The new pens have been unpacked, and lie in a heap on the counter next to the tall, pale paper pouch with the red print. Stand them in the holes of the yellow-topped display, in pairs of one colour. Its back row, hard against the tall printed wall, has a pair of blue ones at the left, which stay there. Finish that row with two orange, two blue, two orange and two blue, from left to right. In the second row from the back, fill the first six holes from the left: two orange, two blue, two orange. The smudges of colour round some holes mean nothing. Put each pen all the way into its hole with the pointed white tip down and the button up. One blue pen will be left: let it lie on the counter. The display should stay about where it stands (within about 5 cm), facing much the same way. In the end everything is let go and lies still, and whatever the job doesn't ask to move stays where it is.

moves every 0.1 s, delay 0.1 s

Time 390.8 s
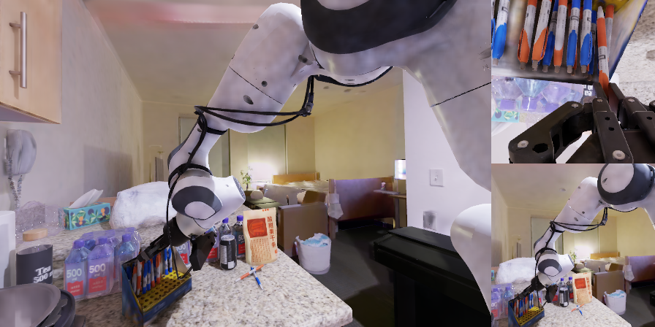C500 R425564377419557515486508401011e538458303

R500507501
R500507501
R500507501
R500505502
R500503502
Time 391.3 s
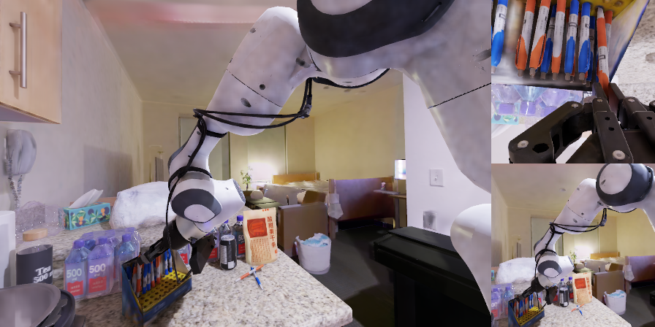C500 R425566377419557515487508401011e537459303

R500501502
R500500502
R500500502
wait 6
R499504500
R499507501
R499507501
R499508501
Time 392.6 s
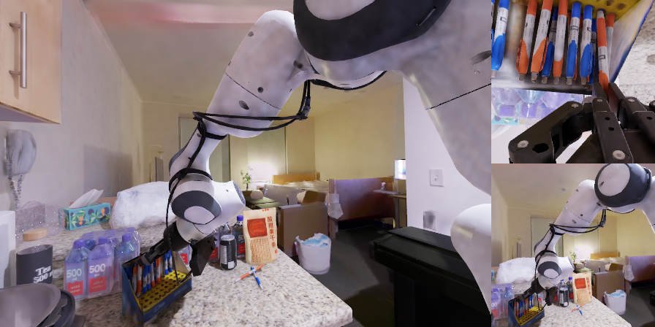C500 R425567378419557515487508401011e537460304

R499508501
R499506501
R499506501
R499507501
R499505501
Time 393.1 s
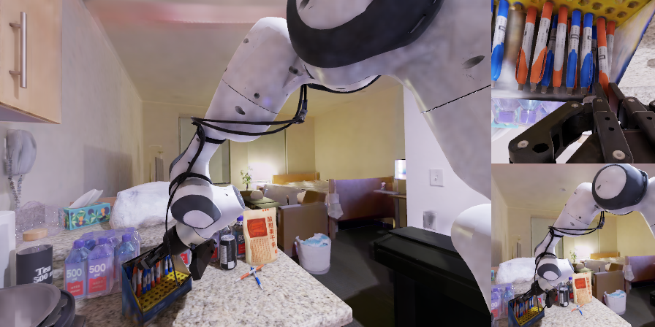C500 R425570378419557515487508401011e535461304

R500503500
hold
hold
hold
hold
R500500500500500500514
